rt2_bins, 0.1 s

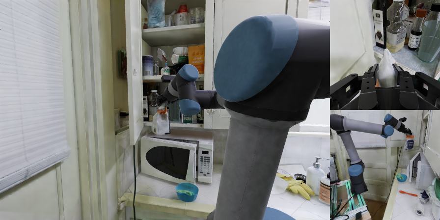R 589 -22 488, 87 -9 -48, -10 -99 0, 26. Camera -155 427 539, 84 -53 -10, -53 -85 0

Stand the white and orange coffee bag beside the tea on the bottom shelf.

0 142 119 135 127 128 116 255
